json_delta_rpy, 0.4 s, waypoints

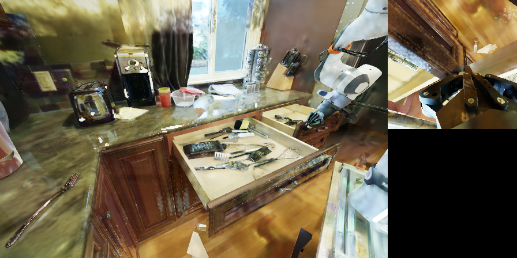R 263 -329 -64, 39 15 -91, -47 88 -5, 0. Camera 205 602 336, 62 -62 -48, -72 -70 -3

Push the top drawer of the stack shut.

{"arm": {"position": {"x": 46.6, "y": -25.6, "z": -2.1}, "rotation": {"roll": -1.1, "pitch": -2.7, "yaw": -6.5}}}
